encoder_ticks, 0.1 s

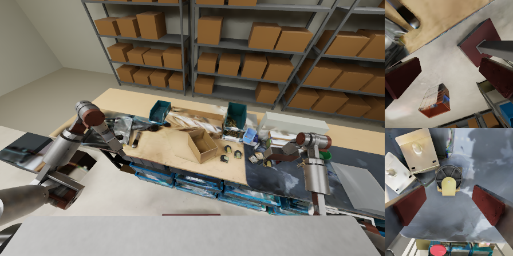R joints 117 -68 -81 -82 17 104 -4, 462 -518 61, 13 -2 -99, -13 -99 1, 67. L joints -116 -71 119 -111 -36 121 2, 465 409 199, -1 -4 -100, -69 -72 4, 84. Torso joints 364. Base. Camera 63 0 830, 67 -1 -74, 0 -100 1
3374,1274,1123,1113,2238,3235,2000,67,724,1241,3400,786,1633,3424,2076,84,364,0,0,2048

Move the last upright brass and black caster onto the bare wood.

3375,1272,1121,1129,2235,3218,2000,67,724,1241,3400,786,1633,3424,2076,84,364,0,0,2048
